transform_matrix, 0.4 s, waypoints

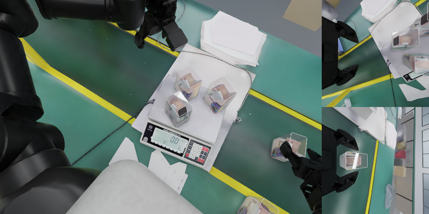R 662 -178 106, 65 41 -64, 53 -85 0, 81. L 430 447 273, 1 21 -98, -99 11 1, 84. Camera 154 34 884, 22 29 -93, 80 -61 0
right matrix: 0.540 0.529 0.655 0.662 0.338 -0.849 0.407 -0.178 0.771 0.002 -0.637 0.106; gripper: 0.081
left matrix: -0.107 -0.994 0.013 0.430 -0.971 0.107 0.213 0.447 -0.213 0.010 -0.977 0.273; gripper: 0.084

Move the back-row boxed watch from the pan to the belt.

right matrix: 0.546 0.530 0.649 0.658 0.346 -0.848 0.402 -0.179 0.763 0.005 -0.646 0.123; gripper: 0.083
left matrix: -0.106 -0.994 0.015 0.430 -0.972 0.107 0.211 0.447 -0.212 0.008 -0.977 0.273; gripper: 0.083
